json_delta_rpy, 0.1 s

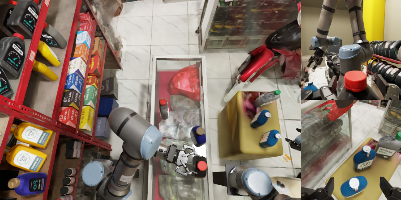R 256 -672 54, 49 41 -77, 64 -77 -1, 88. L 62 -136 203, -30 -95 -1, -95 30 0, 79. Camera 20 2 1246, 34 11 -93, 5 -99 -10

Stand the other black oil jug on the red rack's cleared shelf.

{"left": {"position": {"x": -0.1, "y": -0.5, "z": -0.4}}}
